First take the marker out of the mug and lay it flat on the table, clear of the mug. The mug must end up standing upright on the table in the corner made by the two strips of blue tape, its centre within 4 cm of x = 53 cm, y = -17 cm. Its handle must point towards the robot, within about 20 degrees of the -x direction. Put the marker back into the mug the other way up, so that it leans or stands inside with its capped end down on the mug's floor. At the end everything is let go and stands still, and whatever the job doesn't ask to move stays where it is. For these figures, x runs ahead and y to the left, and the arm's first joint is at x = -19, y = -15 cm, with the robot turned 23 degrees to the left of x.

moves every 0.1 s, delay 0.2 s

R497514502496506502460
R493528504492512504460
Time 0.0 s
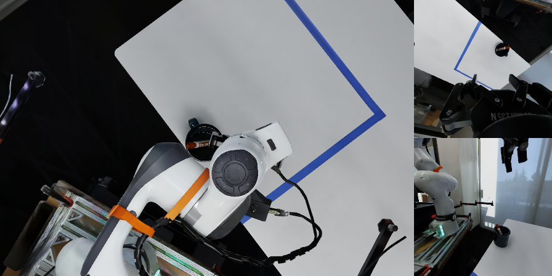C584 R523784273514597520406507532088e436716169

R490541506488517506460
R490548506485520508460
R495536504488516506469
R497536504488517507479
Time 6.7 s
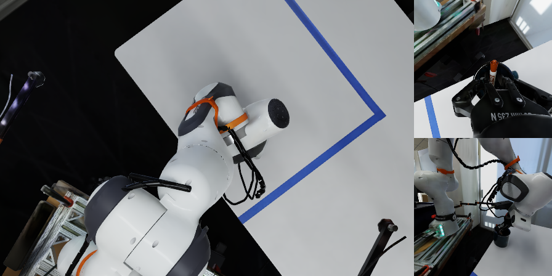C584 R496866281449585488478501598033e476719232

R500496500
R501497500
R501498500
hold
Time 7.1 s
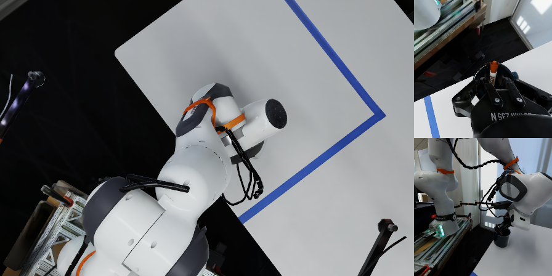C584 R495866281450586488477500597033e476718232

hold
hold
hold
R500500499500500501467
R500500499500500501467
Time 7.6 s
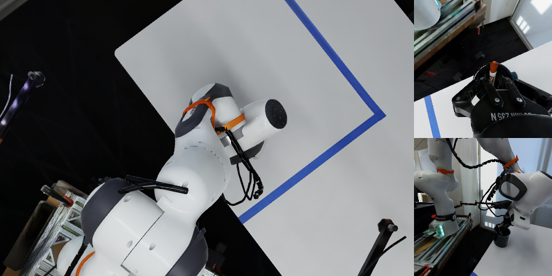C584 R495865281450586488477500597033e476718231

R500500499500500501470
R501500499500500501480
R501500499500500501483
R501500499500500501483
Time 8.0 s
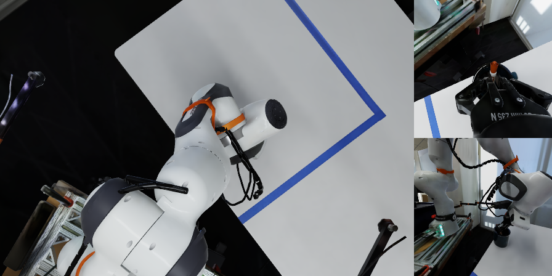C584 R495865281450586488477500597017e476718231

R501500499500500500483
hold
hold
hold
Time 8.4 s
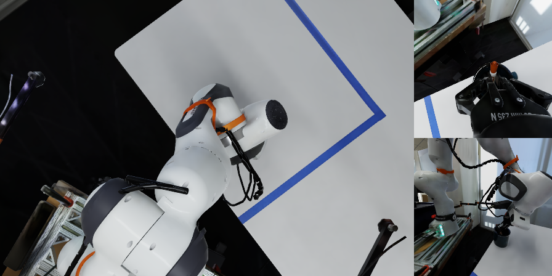C584 R495865281450586489478500597017e475718231

hold
R496487499
R492474498
R489458497
R487444496
R487438495
R488438493
R492456492498500497490
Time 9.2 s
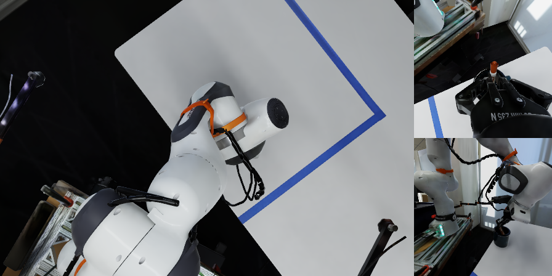C584 R493856282448585490477498597017e472715226

R495474492497500497490
R497490492496500497490
R498499493496500497490
R499502494496500498490
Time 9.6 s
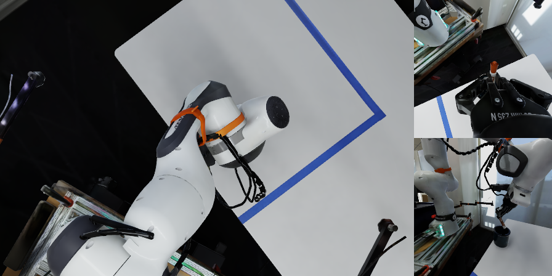C584 R491842281448585491477496597017e465711217

R500501495496500498490
R500500497497500498490
hold
hold
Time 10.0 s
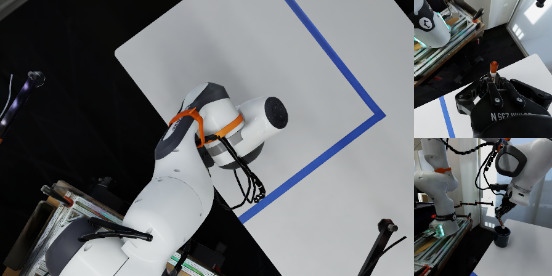C584 R491843280449585490478498597017e464710216

hold
hold
hold
hold
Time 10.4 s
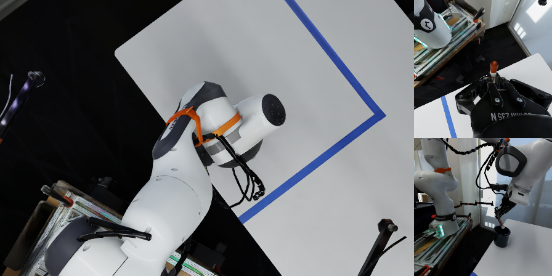C584 R490843280449585488477500597017e464710216

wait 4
R512502508501500496490
R525504517502500491490
R526504518502501491490
R533506524502502489490
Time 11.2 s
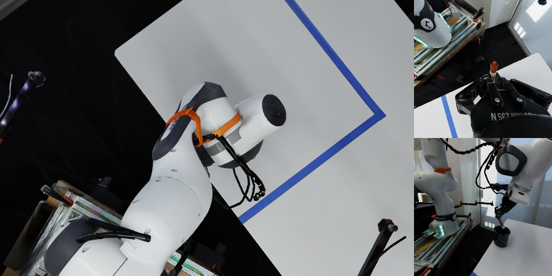C584 R492843280451586488477500597017e464710216

R538509527503502487490
R542512530503502486490
R544516532503502485490
R545518533502502485490
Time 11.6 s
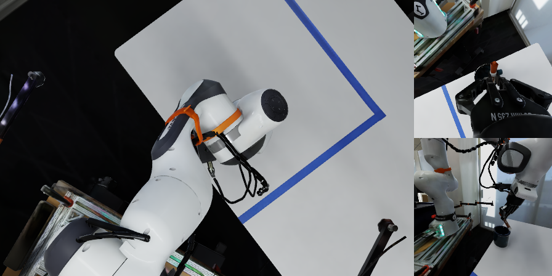C584 R500842285461592492479500598017e464710216

R545520533502502485490
R545521534502502485490
R545523534502502485490
R544523533502502485490
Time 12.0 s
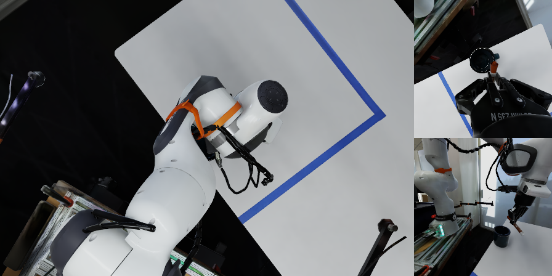C584 R512845292476597495480500598017e466712220

R544526532502502485490
R544528532503502485490
R543529531503502485490
R542533531502502485490
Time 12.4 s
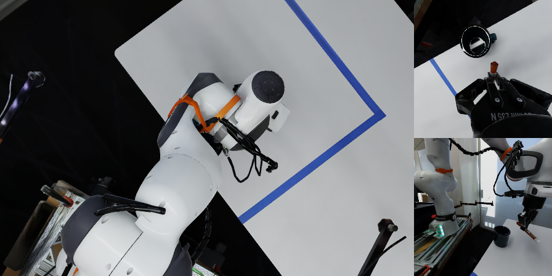C584 R523849300491600498482500598017e470714226

R541536530502502485490
R539538530502502485490
R535543527502502485490
R531546524502502485490
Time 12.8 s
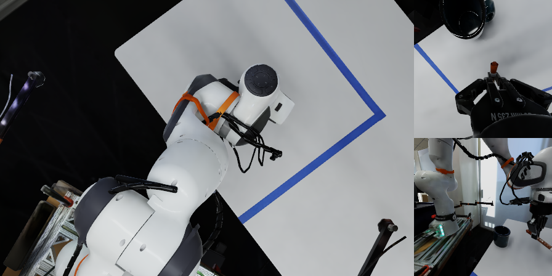C584 R534856307507600501484500599017e473718233

R526546521502502487490
R521538518502501490490
R516534515502501493490
R513530512501500495490
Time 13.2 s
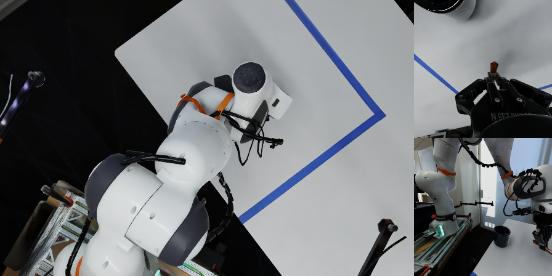C584 R541866311521598502486501599017e476724243

R510527509501500497490
R509525508
R508522507
R507520507
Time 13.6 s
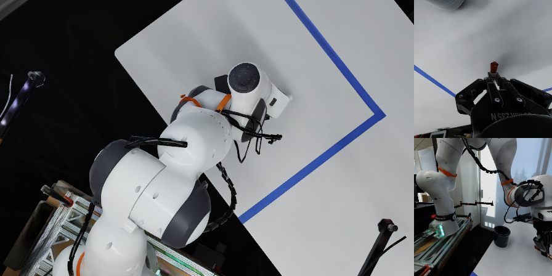C584 R543873313525597503487501599017e477729249

R507519507
R506519506
R506519506
R506517506
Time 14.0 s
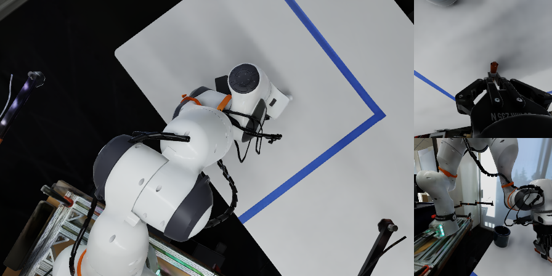C584 R544876313525597503487501599017e478731251

R506514506
R506512506
R505510505
R505509505
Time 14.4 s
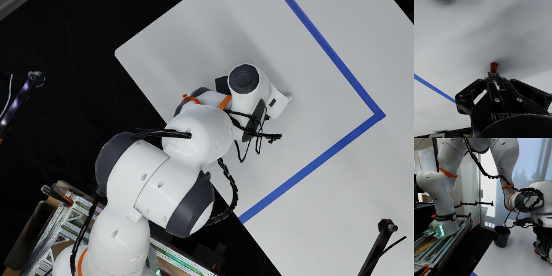C584 R544879314525597503487501599017e478733253

R504509504
R503507503
R502504502
hold
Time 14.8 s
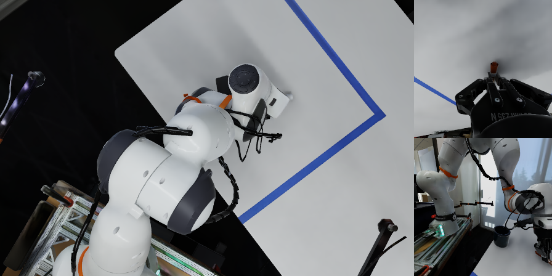C584 R545880315526596503486500599017e479734254

hold
R500498499
R500498498
R499498498
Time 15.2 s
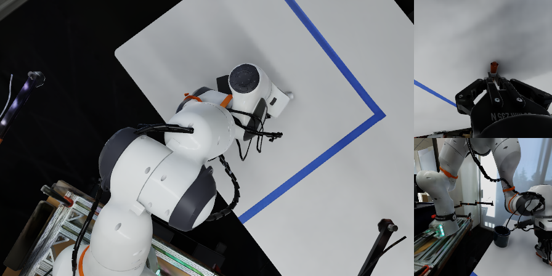C584 R545882315526596504486500599017e479735255

R499498498
R498498499
R498498499
R498498499
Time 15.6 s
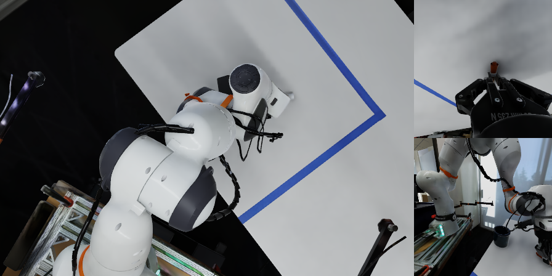C584 R546882315526596503487500599017e479735255

R498498499
R498498499500500500518
R498498499500500500518
R498499499500500500518
R498499499500500500510
R497500498
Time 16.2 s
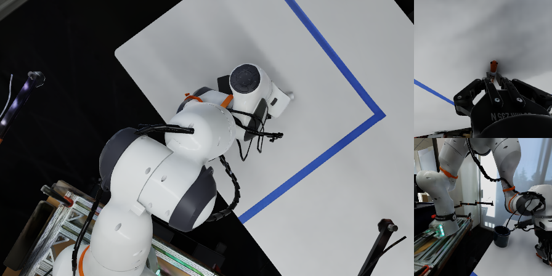C584 R546881315527596504487500599030e479735255

R497500498
R498500498
hold
hold
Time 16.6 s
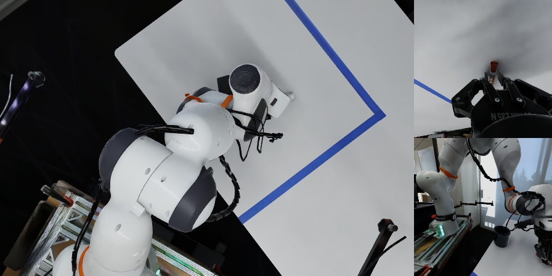C584 R546881315526596504487500599035e479735255

hold
hold
hold
hold
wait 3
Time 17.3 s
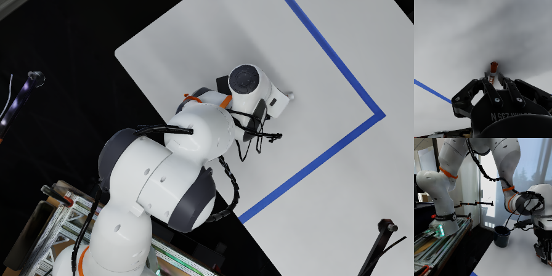C584 R545881315526596504487500599035e479734254

R496485499500498500500
R491469499500496501500
R482453493499489504506
R474442485498482506506
R466442472496477509505
R461445461496475510500
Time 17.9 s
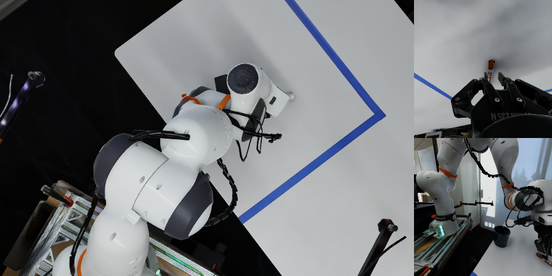C584 R543874316526596506482499598039e477730250

R461456456496477509500
R461466454496478508500
R464475459496481507500
R465482460496482507500
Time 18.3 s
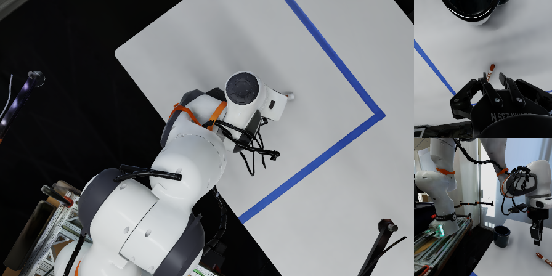C584 R534860307517598508461500592042e473719234

R467485460496482507500
R470487462496482506500
R470488460496482506500
R471489461496483506500
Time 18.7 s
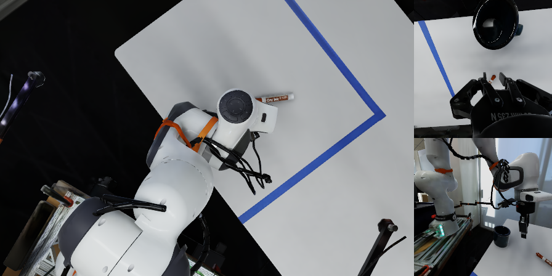C584 R524855296510599506445500584042e468713223

R473490464496484505500
R480491473497487504500
R484493477498489503500
R487494481498491503500
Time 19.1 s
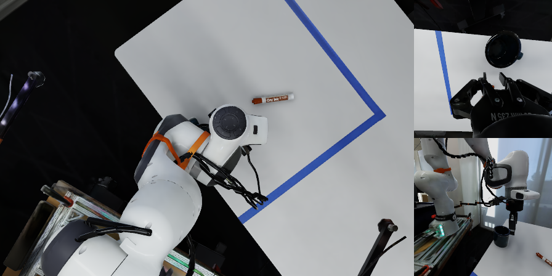C584 R516854286505600503433501574042e463710215

R490496482498492503500
R492496485498493503500
R494496487499494502500
R496495489499495502500
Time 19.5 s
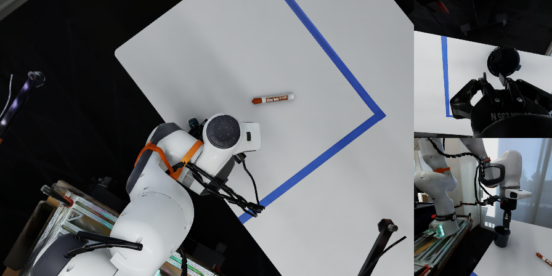C584 R512853280503600502427501568042e460709210

R496495489499495502500
R497495490499495502500
R497495490499496502500
R499496492499497502500
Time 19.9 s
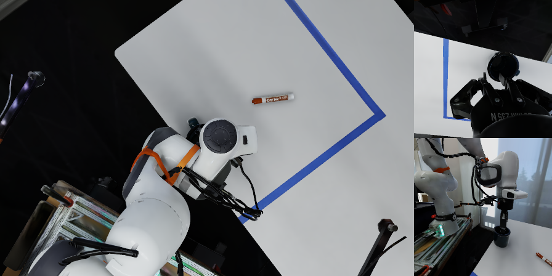C584 R509853277502600501424501565042e458708208

R501496494499498502500
R503496496
R504495498
R504496498
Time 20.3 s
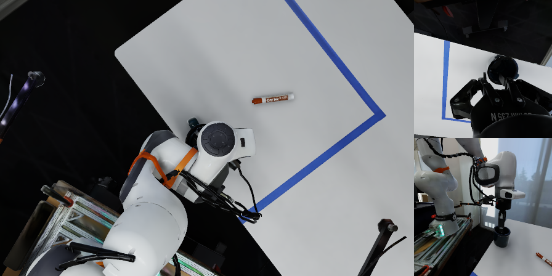C584 R508853275501600501422500563042e457708206

R504496499
R504496500
R504496501
R503497503
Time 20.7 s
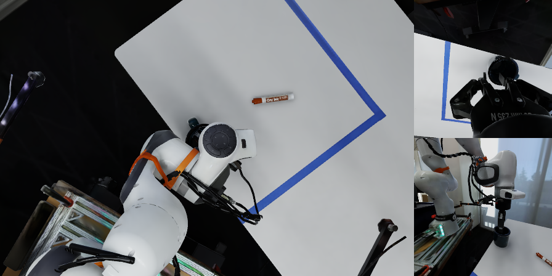C584 R508853274500600500422500563042e457708206

R501499503
R500500503
R500501502
hold
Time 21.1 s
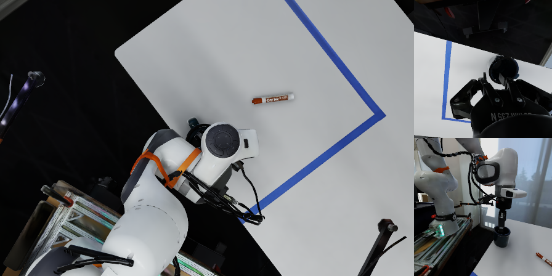C584 R509852275500600500422500562042e456708205

R501502500
R501502500
R500502500
R500502500
R500502500
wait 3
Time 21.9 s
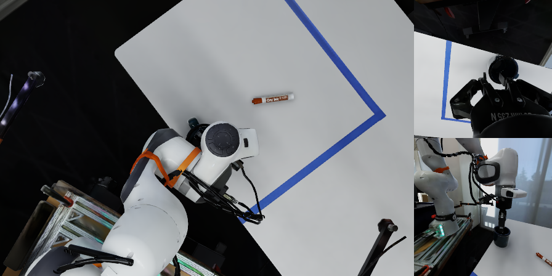C584 R509852275500600500422500562042e456708205

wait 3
R500511500
R500520500
R500525500
R500527500
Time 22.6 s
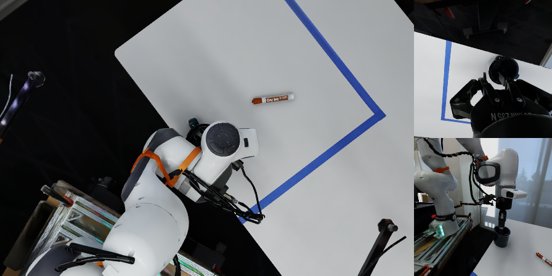C584 R509853275499600500422500562042e457708207

R500525500
R500521500
R500517500
R500513501
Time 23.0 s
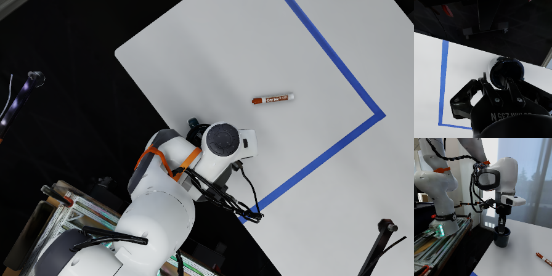C584 R509860274499600499422500562042e461709212

R501511501
R501511501
R501511501
R501509501
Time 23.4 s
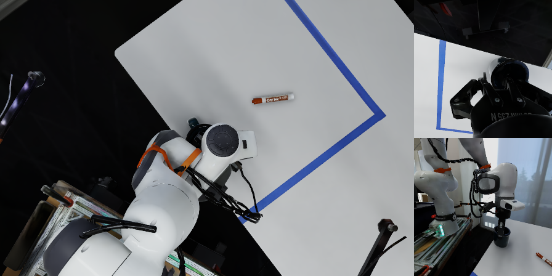C584 R509864274499600499422500562042e464710216

R501506502
R501503502
R501501502
R501500502
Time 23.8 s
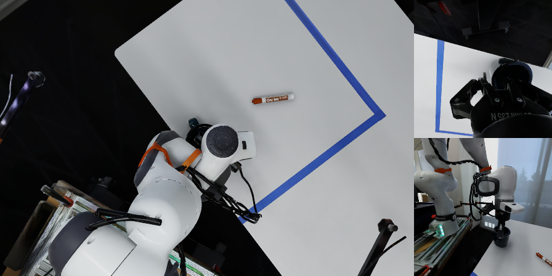C584 R508866274499600499422500563042e465711218

R501500502
hold
hold
hold
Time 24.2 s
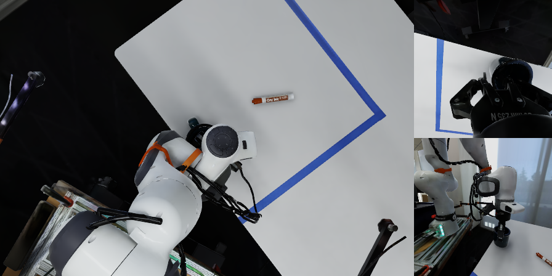C584 R509866275499600499422500563042e466711219

R498500499
R498500499
R498500499
R498500499
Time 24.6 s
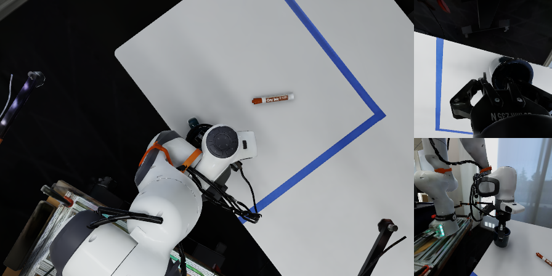C584 R509866275500600500422500563042e466711219

R498499499
hold
hold
hold
hold
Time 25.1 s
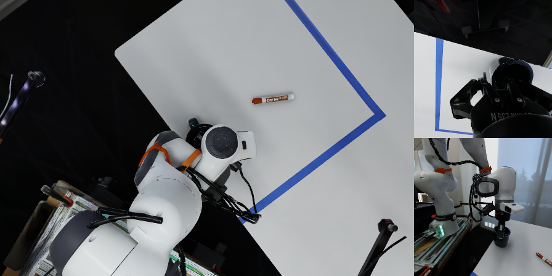C584 R509867275500600500422500562042e466711219

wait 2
R501499499500500500460
R500499499500500500460
R500499499500500500461
R500499500500500500472
R500499500500500500482
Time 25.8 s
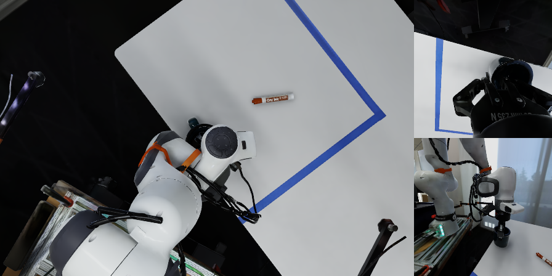C584 R509867275500600500422500562023e466711219

R500499499500500500487
R500499499500500500487
R500499499500500500487
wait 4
R500490500
R500480501
R500470501
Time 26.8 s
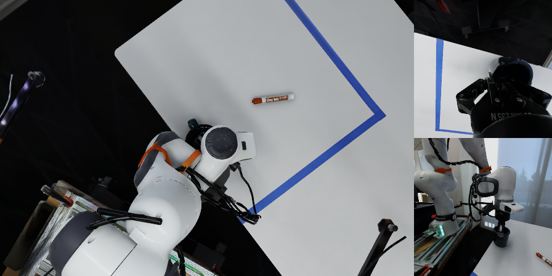C584 R509866274500600500422500562013e465711218

R501462501
R501468501
R501477501
R501487500
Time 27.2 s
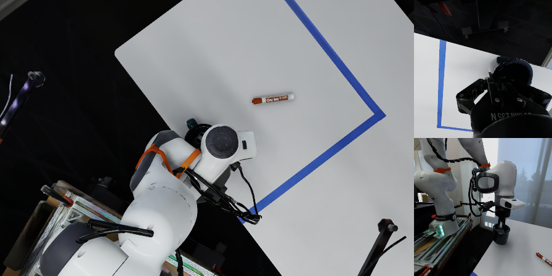C584 R508861274499600500422499562013e462710214

R501494499
R502497500
R503497501
R503497501
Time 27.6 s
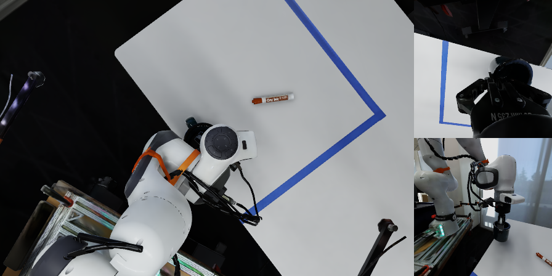C584 R508857274499600501422499563013e459709209

R503497502
R503497502
R503498502
R503499501
